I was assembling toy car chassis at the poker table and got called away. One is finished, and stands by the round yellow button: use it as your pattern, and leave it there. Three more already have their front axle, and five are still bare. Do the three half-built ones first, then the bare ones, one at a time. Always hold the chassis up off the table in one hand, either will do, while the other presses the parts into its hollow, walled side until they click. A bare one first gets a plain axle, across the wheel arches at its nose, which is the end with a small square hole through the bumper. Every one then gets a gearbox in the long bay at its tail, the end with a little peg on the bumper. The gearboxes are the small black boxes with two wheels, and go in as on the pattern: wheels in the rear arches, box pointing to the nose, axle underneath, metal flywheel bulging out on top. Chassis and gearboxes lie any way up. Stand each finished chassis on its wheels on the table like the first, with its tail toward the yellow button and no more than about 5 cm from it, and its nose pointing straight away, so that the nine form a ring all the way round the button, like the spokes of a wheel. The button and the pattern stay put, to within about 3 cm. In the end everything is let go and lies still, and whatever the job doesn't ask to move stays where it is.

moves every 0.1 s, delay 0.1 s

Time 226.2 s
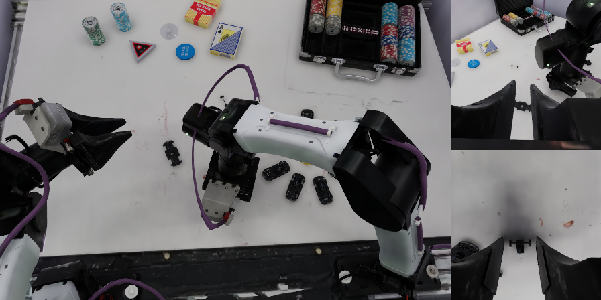C568 R505700313496598481403501525047 L453642319575503566566497425019

R494473505504502506500 L423500520492462507500
R493466505504504505500 L425500519491463507500
R487461506503519506500 L437501515492469506500
R480457508503533506500 L446500513493473506500
R474461510503550507510 L461500510495480505500
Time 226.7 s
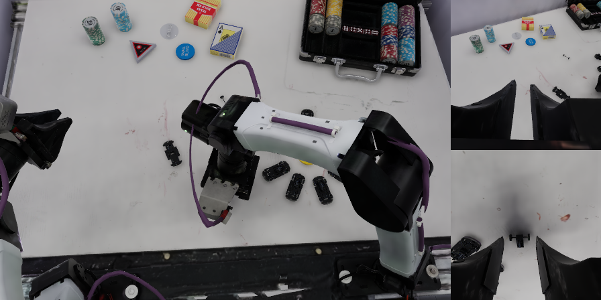C568 R503695315493598483406500535047 L427642325538513591592497462019

R472467508502561506510 L471497508496485504500
R470476506500568506507 L482494505499491504500
R467483507500572506500 L489491503500495504500
R466491510500574505500 L493490502501497504500
R466496512500575504500 L495489502501498504500
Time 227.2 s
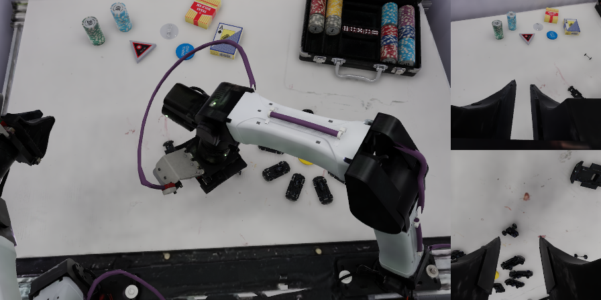C568 R495688316482598492454498589057 L420645326528518594596495473019

R465497513501576505500 L496489502502499504500
R464496514502576506500 L496488502502499504500
R463496515503577506500 L497490502502500503500
R462497516503577506500 L498494501
R464500516504573506500
